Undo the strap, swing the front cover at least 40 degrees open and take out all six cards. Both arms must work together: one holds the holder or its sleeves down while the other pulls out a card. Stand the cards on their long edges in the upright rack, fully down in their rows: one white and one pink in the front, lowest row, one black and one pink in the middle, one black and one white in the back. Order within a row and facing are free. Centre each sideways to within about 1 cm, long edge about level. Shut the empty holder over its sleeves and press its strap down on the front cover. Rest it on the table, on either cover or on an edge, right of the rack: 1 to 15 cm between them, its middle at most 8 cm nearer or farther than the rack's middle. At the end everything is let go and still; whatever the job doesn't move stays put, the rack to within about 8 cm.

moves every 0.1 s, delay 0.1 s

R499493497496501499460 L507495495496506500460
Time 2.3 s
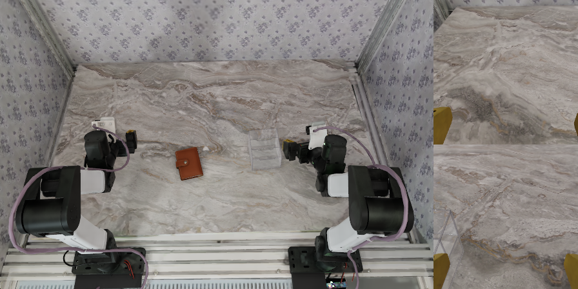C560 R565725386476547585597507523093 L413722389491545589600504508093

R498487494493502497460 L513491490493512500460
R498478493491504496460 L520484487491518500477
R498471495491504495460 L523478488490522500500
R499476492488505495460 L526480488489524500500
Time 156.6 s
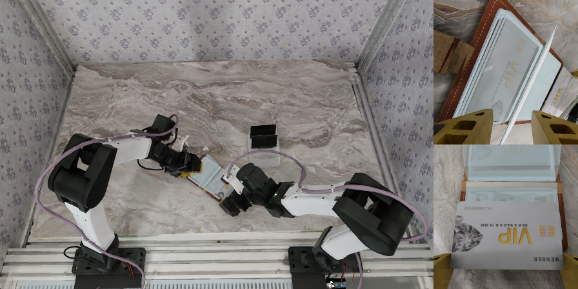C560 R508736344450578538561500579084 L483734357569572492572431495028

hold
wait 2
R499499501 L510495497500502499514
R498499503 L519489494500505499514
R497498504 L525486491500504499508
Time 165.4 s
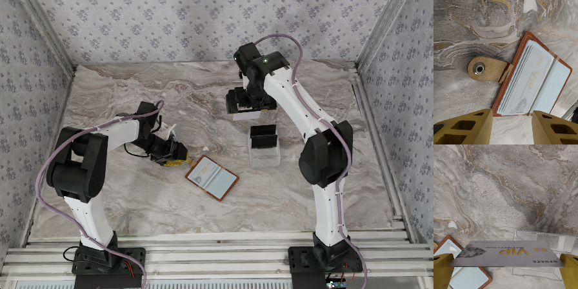C560 R520699397490597521599507513085 L471731366566575491574434493029

R535534480473508487500 L506493498499502495500
R540535471474505488500 L506493499499502495500
R541534470477503489500 L505493500499501495500
R532532470479501490500 L505494500499501495500
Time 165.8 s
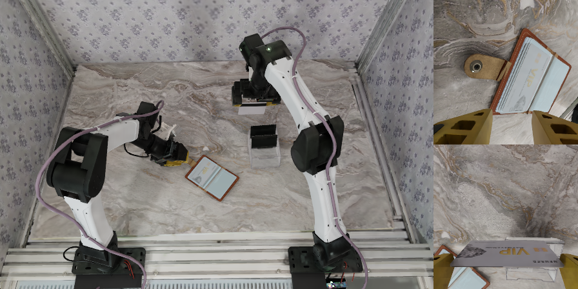C560 R526701402493599515600506505085 L472730365567574490573433492029

R524530470480499490500 L503496500499501497500
R516522472483497491500 L502498499
R514521472484497492500
R514520472484497492500
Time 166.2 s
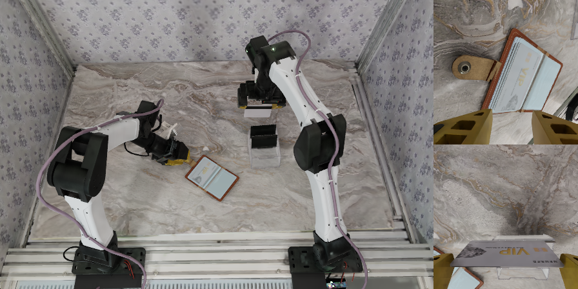C560 R529704402495599512600505502085 L473729365569571489571430491029

R514520472484497492500
R513519473484498492500
R512516475486498493500
R510514480488499494500
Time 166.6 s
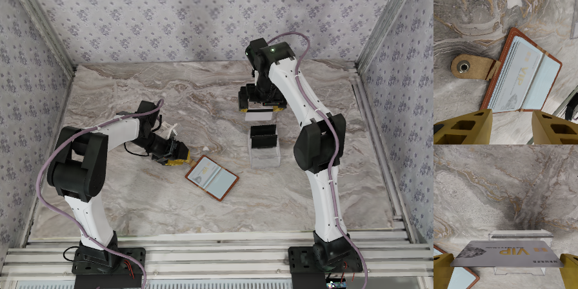C560 R530705399497600507600503504085 L473729365569571489571430492029

R508513484490500495500
R506508490493500496500
R504503494496500498500
R503499498
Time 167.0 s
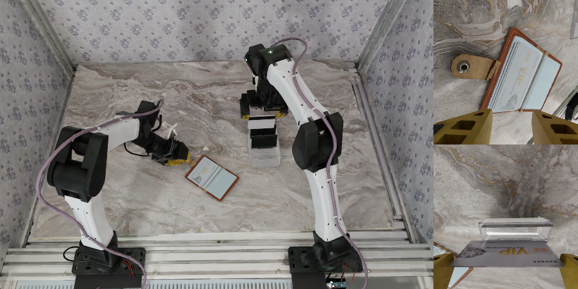C560 R532709395501600497600499505085 L473729365569571489571430492029

R501497501
R501497502
R500497503
R500497503
R500497503
R500497503
R500497503
R500497503
R500498502
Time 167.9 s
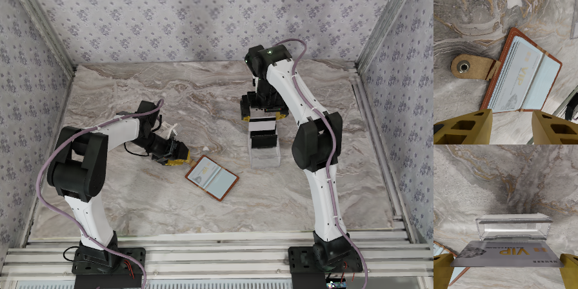C560 R532709394501600496600499505085 L473729365569571489571430492029

R501498502
R501499501
R501499501
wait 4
R502503501502500500500
R503505502
R504505501502499500500
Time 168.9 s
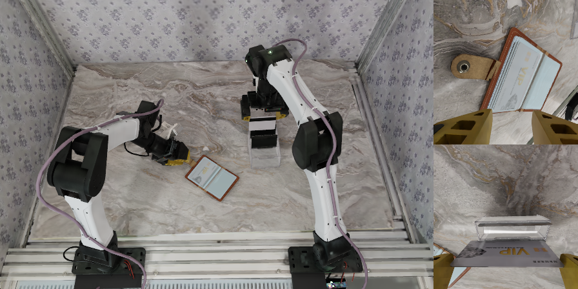C560 R533710394502600496600498505085 L473729365569571489571430492029

R503501503504498501500
R503500502505498501500
R503498502505498502500
R501496503505498502500
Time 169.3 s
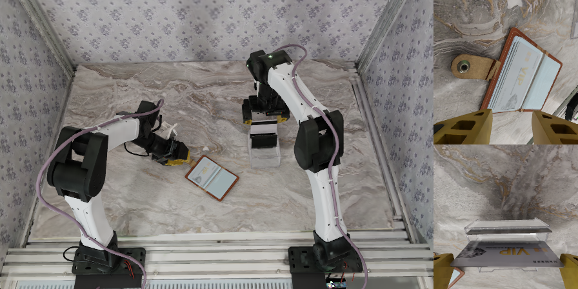C560 R534714394503600496600498505085 L473729365569571489571430492029

R500496504504498502500
R499496502503499501500
R499495501
R499495499
